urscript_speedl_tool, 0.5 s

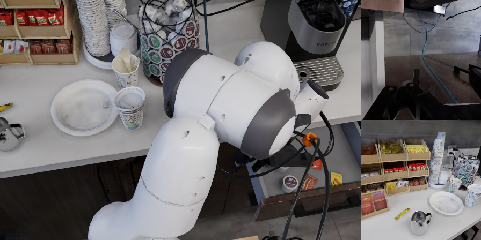R 193 1096 552, -42 88 -19, -86 -46 -21, 69. Camera 1107, 0 83 55, 100 0 0

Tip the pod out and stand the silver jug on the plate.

speedl(in_tool([-0.035, 0.111, 0.035, -0.12, 0.03, 0.35]), a=5)
rq_move(58)
